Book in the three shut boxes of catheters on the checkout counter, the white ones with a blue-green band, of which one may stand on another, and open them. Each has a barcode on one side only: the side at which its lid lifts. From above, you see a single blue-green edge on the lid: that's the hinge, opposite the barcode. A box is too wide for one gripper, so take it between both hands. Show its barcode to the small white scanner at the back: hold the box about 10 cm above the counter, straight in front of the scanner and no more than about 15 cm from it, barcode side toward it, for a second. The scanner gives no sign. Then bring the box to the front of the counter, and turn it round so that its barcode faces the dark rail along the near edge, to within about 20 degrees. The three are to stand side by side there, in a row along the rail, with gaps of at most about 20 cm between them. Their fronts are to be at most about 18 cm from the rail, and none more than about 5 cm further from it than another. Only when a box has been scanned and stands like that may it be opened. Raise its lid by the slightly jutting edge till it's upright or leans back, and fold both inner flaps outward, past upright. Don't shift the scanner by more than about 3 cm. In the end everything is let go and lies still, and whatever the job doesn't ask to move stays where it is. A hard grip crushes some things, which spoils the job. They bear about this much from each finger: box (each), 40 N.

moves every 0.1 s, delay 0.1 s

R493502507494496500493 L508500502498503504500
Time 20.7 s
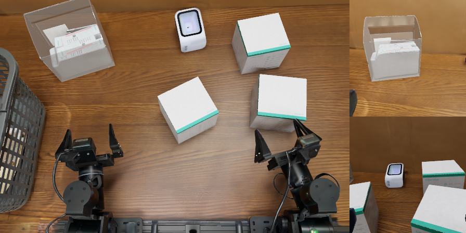C571 R556678305473502596596508527102 L438679303486507599599501514102

R486505513488493499493 L516501505497507509500
R476507521477488499480 L526500507495511518490
R468495524474484499483 L531498508494513526490
R466488527472483499476 L531496508493513531489
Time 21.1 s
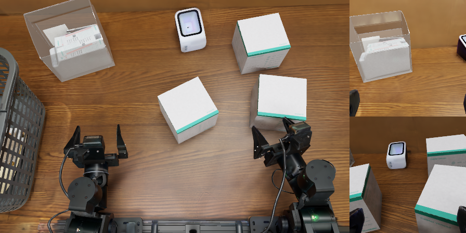C571 R552686309468525591594514529083 L445682305495512599599511503095

R466490525470483500483 L528489508496512534493
R467489524470484501476 L525483509499511536490
R467488525470484502483 L524483509500511537493
R466487526471485503476 L523485509500511538490
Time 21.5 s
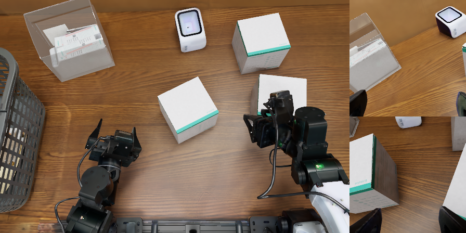C571 R544690316457563564590529532050 L456684307507522597589543484082

R466487527471485503483 L524484509501511537492
R465490528470486504477 L525483510502511537490
R465491530470488505484 L526483511503512537493
R462493533470489506485 L528483512504512538492
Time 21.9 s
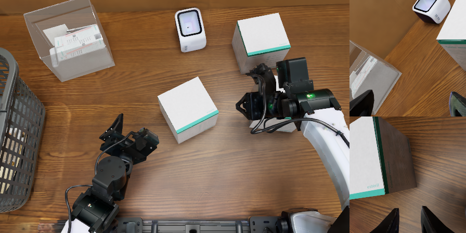C571 R536691323451584524586544525018 L465685309512530595563572469069

R460495535469489507491 L531484513505513538494
R461497534476491507493 L530483513505512532500
R464499532483492507500 L527484512505510526500
R474496521493495506500 L517483509506506515500
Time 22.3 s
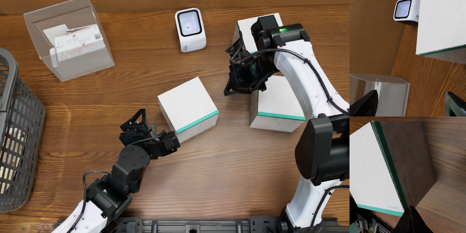C571 R526692332448584485584553511000 L476686312515537592526588461062

R482494514500496505500 L509482507506502507500
R489492505502497504500 L503483505505500502500
R491493503502498504500 L503483504504500500500
R492496502501498503500 L504483504504500499500
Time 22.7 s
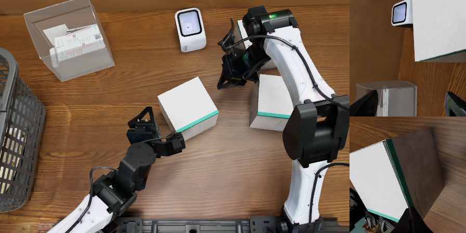C571 R523692336447583481582556511000 L478686313514537592514591461062

R492497502501498503500 L504483504504500498500
R493497502501498503500 L503487503503500498500
R496500500 L502492502
R498500500 L501495501
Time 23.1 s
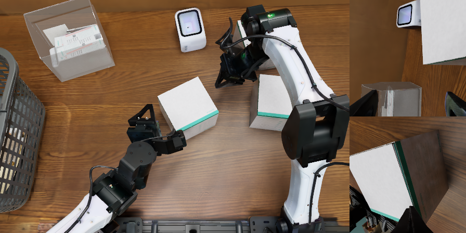C571 R521691337445581481581557513000 L479683314514535593515592463062

L501497500
hold
hold
hold
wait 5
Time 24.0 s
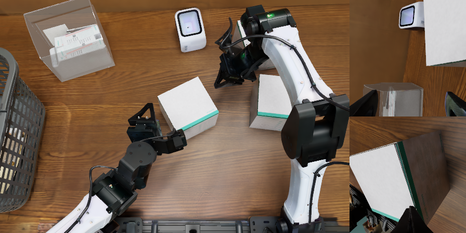C571 R521691337445581480580558513000 L479682314515534593516592464062

R508513498498502499500 L496524496497499502500
R515527496495504498500 L492547491495499505500
R516539494494504498500 L488572487492499507500
R514543495495503498500 L487583486490498508500
R512545497496503498500 L489577488492499506500
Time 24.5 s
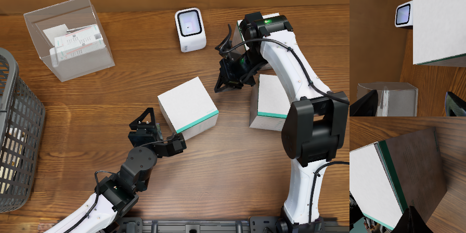C571 R522698336445581479581558511000 L479691314514532594517592466062

R511547495496503498500 L491573489492499506500
R511543494496502498500 L500560496494499504500
R511538494496503498500 L508547504497500502500
R500522492500500499500 L512528506498500500500
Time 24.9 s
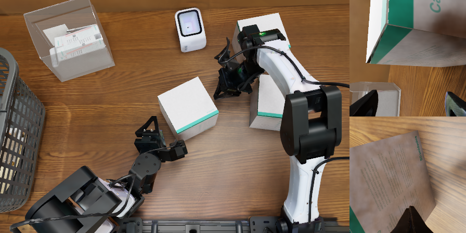C571 R522710336445581479581558511000 L480707314514531594518593467062

R490508488502497500500 L514516507497499500500
R487501487503496500500 L514507506
R484498487504495500500 L513508505497499500500
R482491486502496504500 L515508500497504500500
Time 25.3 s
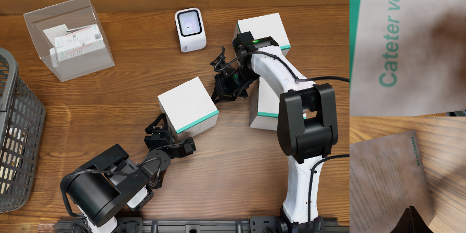C571 R519715334445581478580558514000 L486710318515530594519593467062

R479484485499497508500 L522505496497510497500
R468478478496496513500 L536499494498517493500
R457473472494495518500 L549493494499522490500
R455462478497495520500 L550481496501522488500
R454450482500495521500 L551468498503521487500
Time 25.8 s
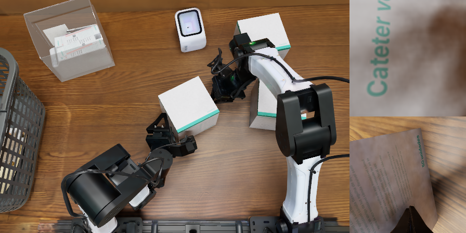C571 R518716334446581478580558515000 L486711318513531594517593467062

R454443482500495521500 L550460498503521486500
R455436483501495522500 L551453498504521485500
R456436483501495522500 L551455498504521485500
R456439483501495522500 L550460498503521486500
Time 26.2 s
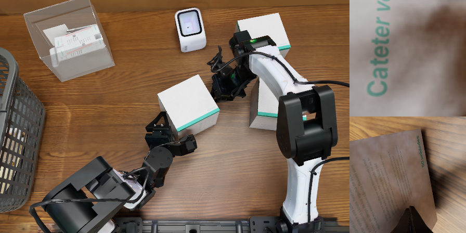C571 R518712333446581478580558516000 L486706318513532594517593466062

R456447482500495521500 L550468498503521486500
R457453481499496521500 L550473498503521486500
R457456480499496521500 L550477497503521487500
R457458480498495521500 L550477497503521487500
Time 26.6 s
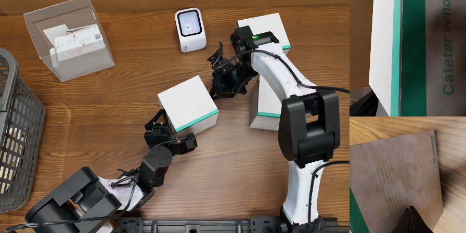C571 R518707334445581480579558518000 L486703318513532594517593466062

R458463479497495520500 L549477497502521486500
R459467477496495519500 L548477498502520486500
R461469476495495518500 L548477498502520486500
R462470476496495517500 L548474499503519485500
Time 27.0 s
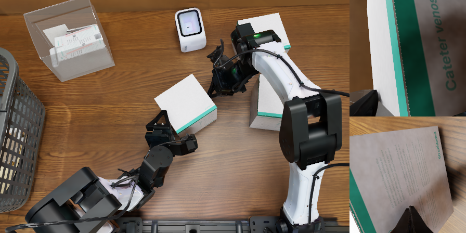C571 R517705335442580482578560519000 L486704318514533593515593465062

R462471477496495517500 L548474499503519485500
R471483479495496514500 L542481500502517487500
R480495481494498511500 L537489500500514489500
R489504484494499508500 L530489501500511491500
R498512486495500504500 L523489502500507493500
R504510497498500502500 L510496498500504496500
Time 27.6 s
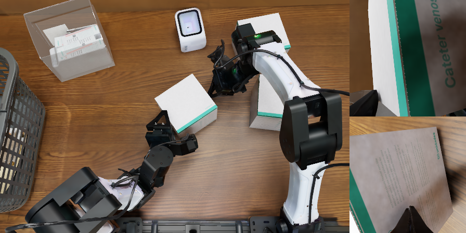C571 R517706335442580483577561519000 L487704318514533593514593465062

R510507507500500500500 L495502493500500500500
R515506511 L484503489499499500500
R520505515500501499500 L474505485499498500500
R513504515496503497500 L482516490498495500500
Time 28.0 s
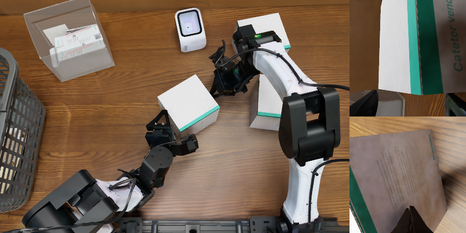C571 R519708336443580481577560519000 L486702317515531594516593467062

R505506515490504494500 L493526497497491501500
R502514511491504493500 L495537498495490503500
R504521508493505493500 L494537498497491502500
R505515502496504494500 L492525499498493501500
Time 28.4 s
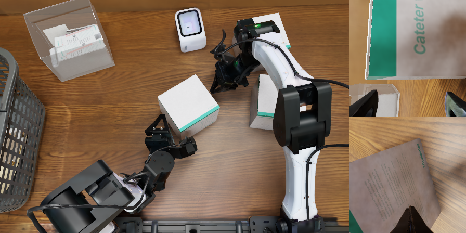C571 R520710341444579475580559512000 L485708316509531595519593468062

R504508502498502496500 L492519497497495502500
R504503502500502497500 L494508497498497501500
R503503501 L495507497
R504503500499501497500 L495507497
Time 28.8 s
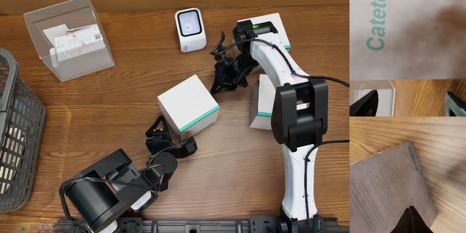C571 R520712341446580475581558509000 L484711316505531595520593468062

R504503499499501497500 L496508497
R503503500 L496508497
R502502500 L497507497
R501502500 L497504498
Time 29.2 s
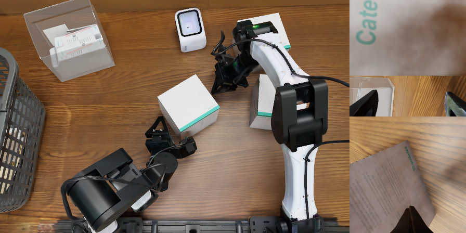C571 R521713341447581475582557508000 L484712316504532595520593468062

L498503498
L498502498
L498502498
L498502498
L499501499
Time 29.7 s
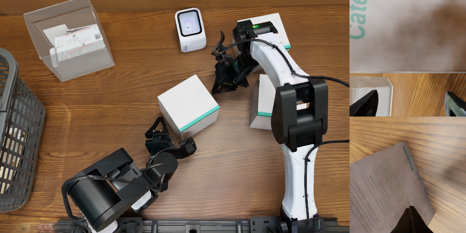C571 R521713341447581475583556508000 L484713316504533594519592467062

hold
hold
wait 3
R494499489500498502500 L510496506501502498500
R487498478500496503500 L521493513502505497500
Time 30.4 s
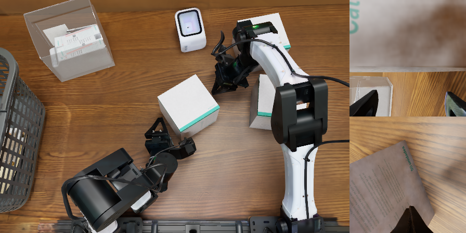C571 R521714341448581474583556508000 L483713315504533594519592466062

R483496474500495503500 L524492516503504497500
R480485481504495505500 L523493516502502497500
R477472490505496509500 L525494509501505497500
R470468487501497513500 L534490506502511493500
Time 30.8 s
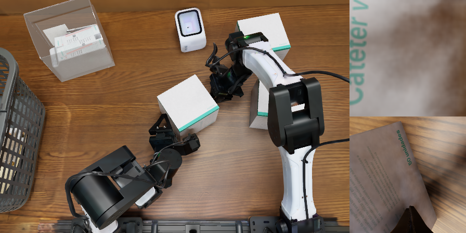C571 R518719335450581470583555510000 L486712318503532595519593468062

R459465481498496518500 L547484505503518489500
R448460474496495522500 L560479504503523486500
R446449479498495524500 L561466506505523484500
R445437483500495526500 L562453508507522482500
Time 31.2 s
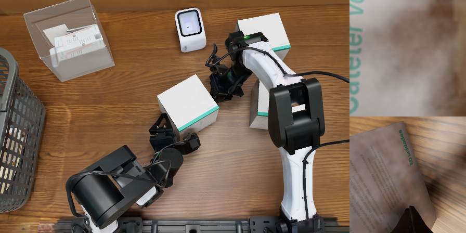C571 R518719335450581470583555510000 L486712319502532595519593468062

R445429483501495526500 L562445508507522482500
R445423484502496527500 L562439508508522482500
R446424484502496527500 L561441507507522482500
R446427483501496526500 L561445507506522483500
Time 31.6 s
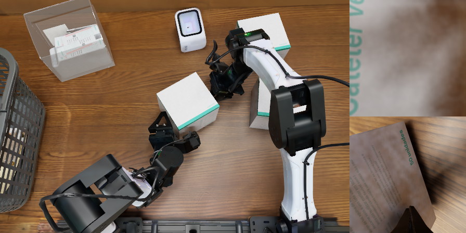C571 R518714335450581471583555511000 L486708319502533594518593467062

R447435482500496526500 L561453506506523483500
R447441481500496526500 L561459506506523482500
R447444480499496526500 L561462506506523483500
R447444480499496526500 L561462505506523483500
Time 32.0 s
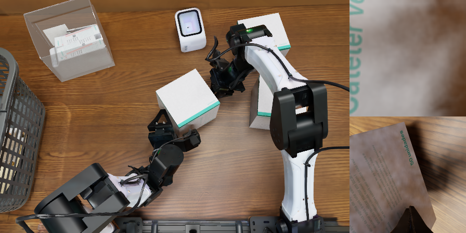C571 R518711335450582472582555512000 L486704319501532595519593468062

R447444480499496526500 L561462506506523483500
R447444480499496526500 L561462506506523483500
R447444480499496526500 L561462506506523483500
R447444480499496526500 L561462506506523483500
R451437485500497527500 L564456509506527484500
R454430489502499527500 L568449513507532485500
R459420497505500529500 L573438523508538486500
R463412504508502530500 L578430529510542487500
R465412510511502531500 L581433534510545488500
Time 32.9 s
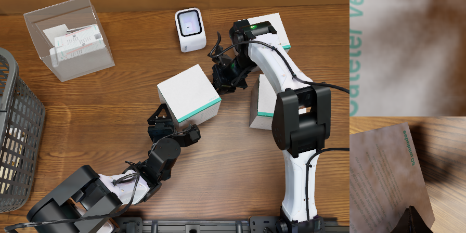C571 R520707338448582475582556512000 L487700324506533594517593467062

R465415513514501532500 L582438534509547489500
R464420512515500532500 L582442532509548490500
R463424512516498531500 L582444530508548491500
R462424511518496529500 L581445527508547491500
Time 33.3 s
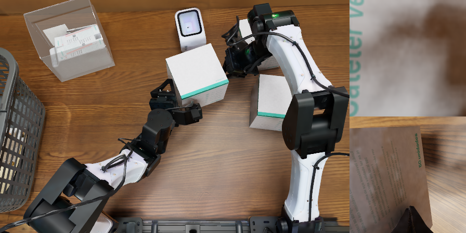C571 R526698349442581491580558513000 L491692339520531593512593466062

R461422512519495529500 L579444525508546490500
R458424506518493527500 L575447516508542489500
R456427499515491526500 L571452508508539489500
R452434490511489524500 L567458496507534489500
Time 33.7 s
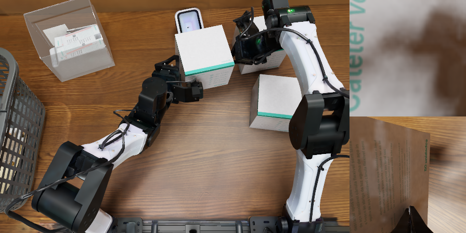C571 R531693358439579507579559518000 L495687353533532589506593465062

R449438485509488524500 L563463489506531489500
R447441482508488524500 L561465484505529490500
R446441481507488524500 L561465483505528490500
R446442479506487523500 L561466482505528490500
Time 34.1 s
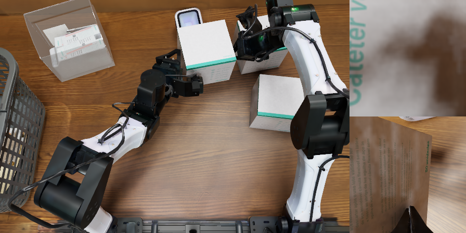C571 R531691361439579511579558520000 L496685356536531588505593465062

R447442478505487523500 L561467481506528490500
R447442478505487523500 L560467481506528489500
R447442479506487523500 L560467481506528490500
R447442479506488523500 L561468481505528490500
R447442478506487523500 L560468481505528490500
R447443478505487523500 L560468481505528490500
R447443478505487523500 L561467481505528490500
R447443478505487523500 L561468481505528490500
R447442478506487523500 L560468481505528490500
R447442479506487523500 L560467481505528490500
R447443478505487523500 L561467481505528490500
R439450469501486525500 L550472474504517488500
R432458460496484527500 L539477467503506487500
R426466452491483529500 L529482456503495484500
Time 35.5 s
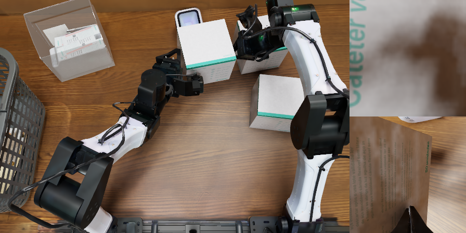C571 R531691361439578511578559520000 L496685355533531589507593465062

R421472448487482530500 L522481450503487483500
R421472448486483529500 L520481451504484481500
R421473448484483529500 L519481453505483480500
R421474450484483528500 L520484455505482477500
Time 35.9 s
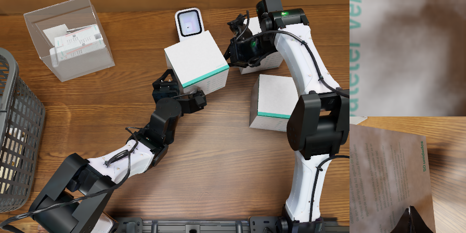C571 R524693354434575501574565519000 L491689341506531595519593469062

R421475453483484527500 L520486457505481474500
R422478454482485525500 L526486463506481472500
R425478454481486523500 L530484470508480469500
R431477456483487521500 L532482479510483470500
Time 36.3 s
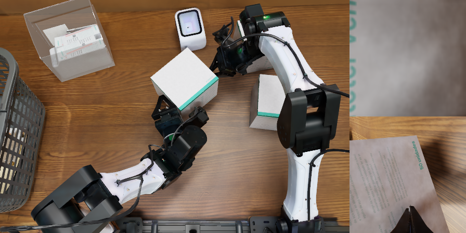C571 R514697347431571485569571515000 L486694324475530592529593477062

R438475460484489520500 L534482488512486469500
R441476461485490518500 L533482493514488469500
R442478461484491517500 L530482496516488470500
R444479460484491516500 L530483498517489472500
